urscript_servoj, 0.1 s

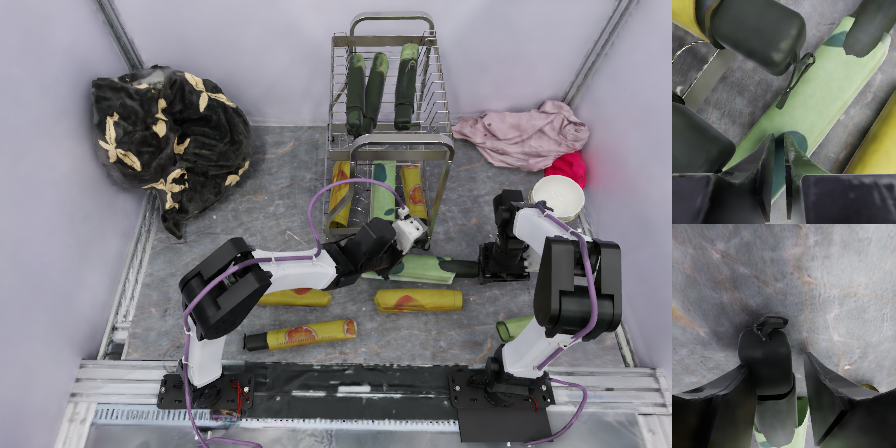R joints -6 96 54 -50 9 90, 262 -325 17, -5 -15 -99, -99 11 3, 34. L joints -56 112 66 10 -1 1, 287 -114 60, 46 -66 -59, -83 -56 -2, 8. Camera -158 12 962, 51 2 -86, 0 -100 -2
servoj([-0.1134, 1.6769, 0.9427, -0.8770, 0.1556, 1.5752]) # right
rq_move(155) # right
servoj([-0.9747, 1.9508, 1.1500, 0.1709, -0.0181, 0.0175]) # left
rq_move(233) # left

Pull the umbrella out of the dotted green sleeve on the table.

servoj([-0.1840, 1.6416, 0.9588, -0.8842, 0.3738, 1.4971]) # right
rq_move(255) # right
servoj([-0.9743, 1.9776, 1.1374, 0.1215, -0.0180, 0.0088]) # left
rq_move(234) # left
